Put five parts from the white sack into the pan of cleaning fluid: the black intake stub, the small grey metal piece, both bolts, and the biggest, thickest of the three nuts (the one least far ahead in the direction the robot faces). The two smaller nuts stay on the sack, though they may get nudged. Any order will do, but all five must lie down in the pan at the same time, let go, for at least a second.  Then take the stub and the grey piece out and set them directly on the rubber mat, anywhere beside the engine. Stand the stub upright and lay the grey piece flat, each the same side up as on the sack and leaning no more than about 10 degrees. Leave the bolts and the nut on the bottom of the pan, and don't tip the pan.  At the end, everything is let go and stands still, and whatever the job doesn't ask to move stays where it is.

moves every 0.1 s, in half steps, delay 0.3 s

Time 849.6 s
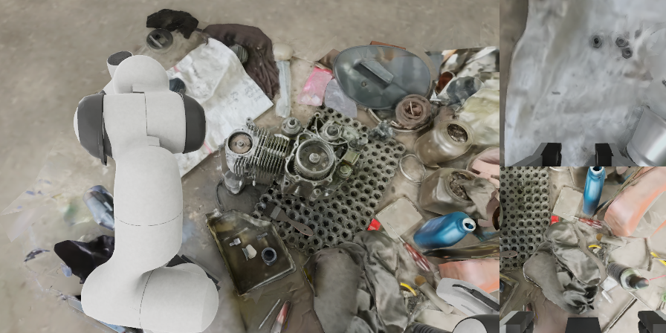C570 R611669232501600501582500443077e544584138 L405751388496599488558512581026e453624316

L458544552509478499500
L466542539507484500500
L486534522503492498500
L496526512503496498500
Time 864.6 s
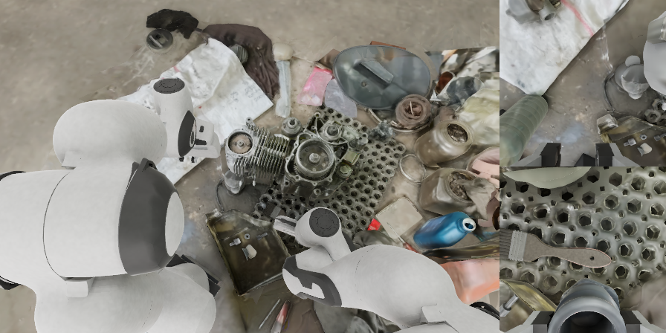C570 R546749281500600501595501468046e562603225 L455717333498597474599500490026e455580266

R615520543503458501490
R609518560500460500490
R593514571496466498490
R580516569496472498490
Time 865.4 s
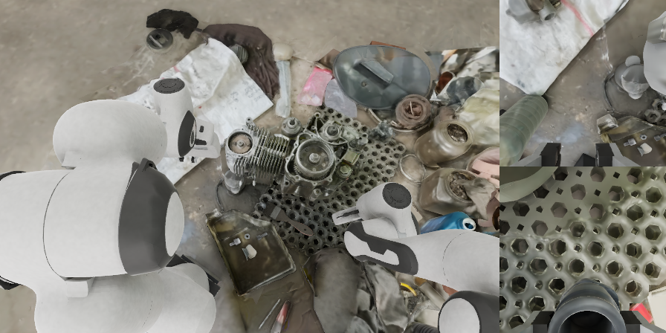C570 R592756300500600502596500528046e593616229 L455717333498597474599500490026e455580266

R498538501
R501528502
R505514504
R502510503
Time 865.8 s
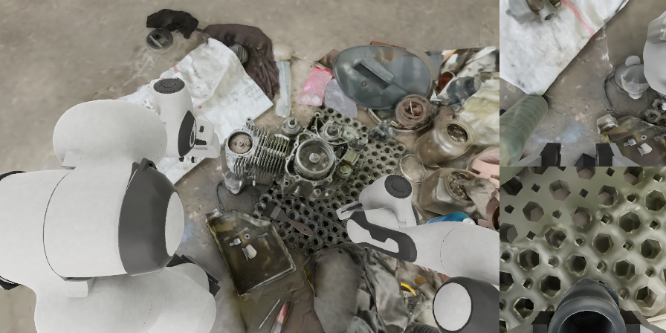C570 R596765305500600500594500533046e596625232 L455717333498597474599500490026e455580266

R501504502
hold
hold
hold
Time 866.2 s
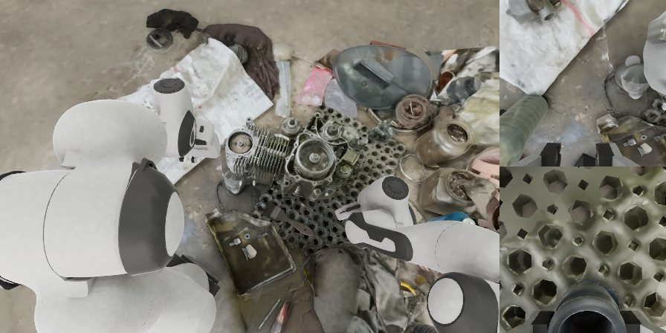C570 R597768305500600500594500533046e596628233 L455717333498597474599500490026e455580266

R501500502500500500518
R500500500500500500518
R500484500500500500514
R500470500
R499446498
R498436497
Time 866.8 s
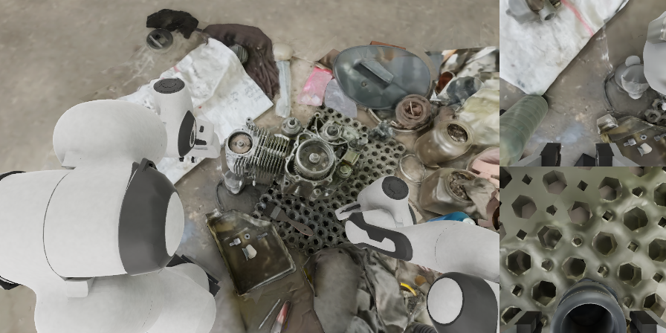C570 R597767305500600500594500533064e596627233 L455717333498597474599500490026e455580266

R480448480498498501500
R462464465499496503500
R427488445502494503500
R409496435504492502500
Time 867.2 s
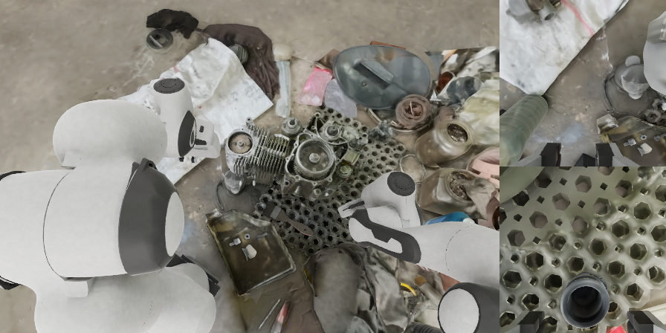C570 R596757305501600501594499533061e595620230 L455717333498597474599500490026e455580266

R388506428500492500500
R382508434500494500500
R378510449
R375510456497498499500
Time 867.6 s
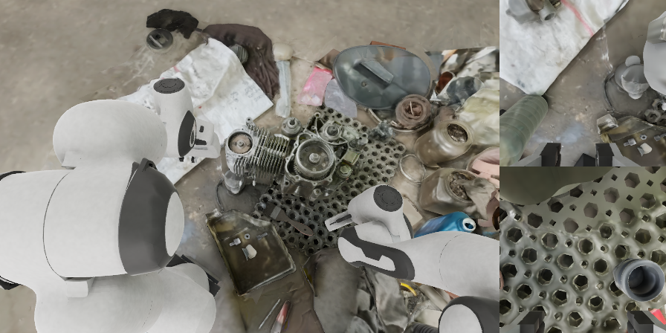C570 R580754294498600501593501538061e589612227 L455717333498597474599500490026e455580266

R374508466
R374506473496500498500
R374506473
R372508470
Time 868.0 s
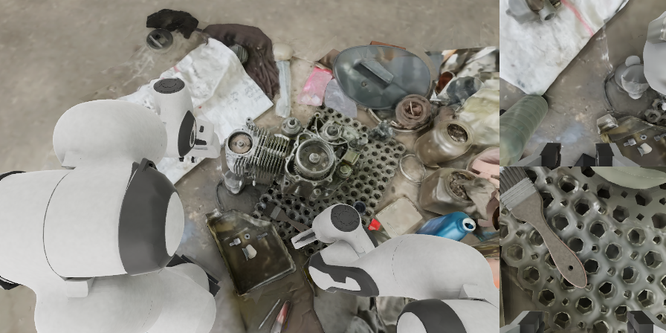C570 R553757283498600500591502541061e574610230 L455717333498597474599500490026e455580266

R375510470
R376512469
R392516471502500499500
R406518474503498498500
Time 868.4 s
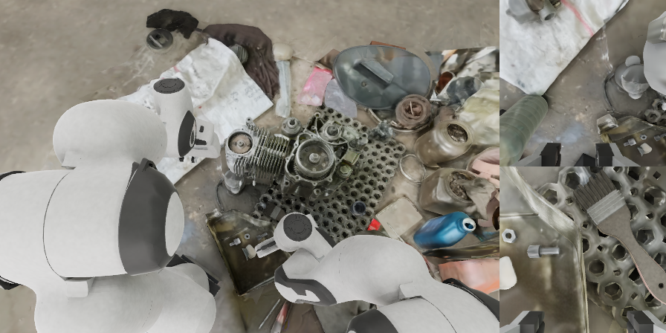C570 R525758276499600498591502541061e557610231 L455717333498597474599500490026e455580266

R432526480
R447530485
R475530495
R491526501
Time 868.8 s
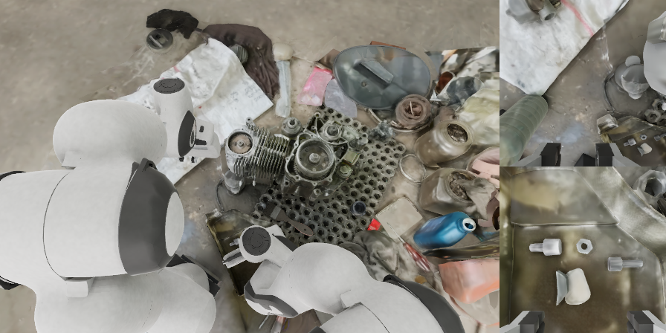C570 R502761270500600499591501542061e542614230 L455717333498597474599500490026e455580266

R501514502
R500504500
hold
hold
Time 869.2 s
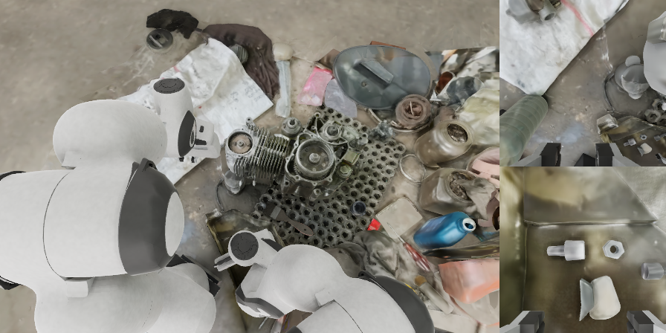C570 R497766268500600499591500542061e536618231 L455717333498597474599500490026e455580266

hold
hold
R500506500502500499469
R501512502502500499469
R498512501500500500483
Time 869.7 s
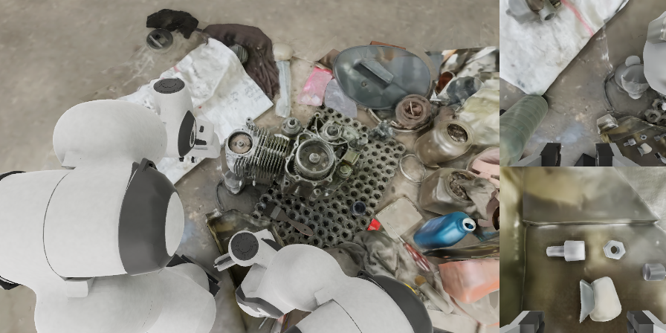C570 R497766268500600500591500542061e536619231 L455717333498597474599500490026e455580266

R499512503500500500505
R501512504
R499510503
R498514501
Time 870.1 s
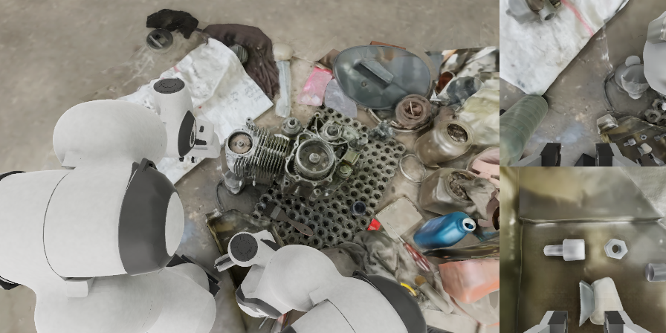C570 R497768268500600500591500542028e534620231 L455717333498597474599500490026e455580266

R499514503
R498512501
R498512501
R499514503
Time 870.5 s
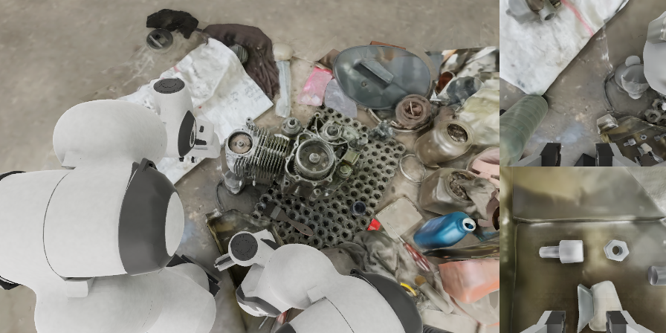C570 R497770268501600500591499542030e534621231 L455717333498597474599500490026e455580266

R499512503
R498510501
R498508501
R500510500
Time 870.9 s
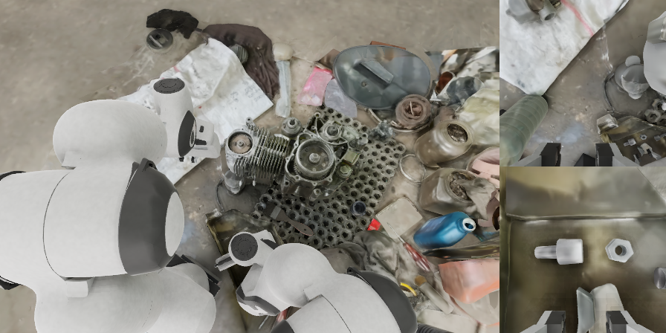C570 R497772269501600500591499542030e533623232 L455717333498597474599500490026e455580266

R500514500
R498514501
R500500500
hold
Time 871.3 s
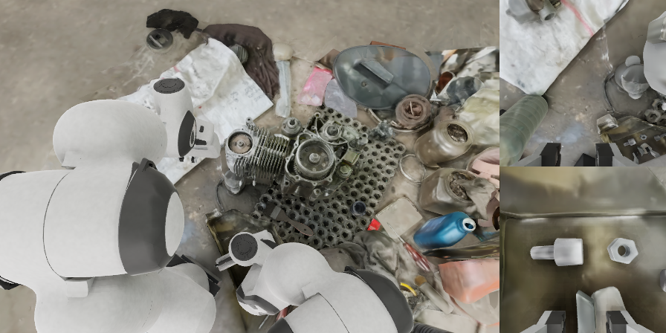C570 R497774268501600500591499542030e533624233 L455717333498597474599500490026e455580266

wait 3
R500500500500500500477
R500500500500500500477
R499500498500500500492
R500500500500500500493
